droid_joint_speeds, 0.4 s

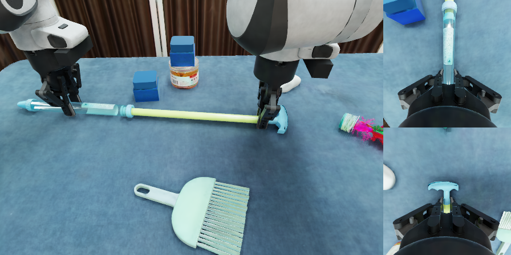R joints 8 23 4 -134 -4 157 65, 505 -145 20, 0 0 -100, -100 9 0, 17. L joints 13 26 -7 -128 7 154 51, 542 307 24, 0 0 -100, -100 9 0, 26. Camera 111 -12 348, 74 5 -67, 5 -100 -2

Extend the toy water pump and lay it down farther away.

[0.00, -0.01, 0.00, 0.00, -0.01, -0.01, 0.00, 0.35, 0.02, 0.00, -0.01, 0.00, -0.02, 0.00, 0.02, 0.30]
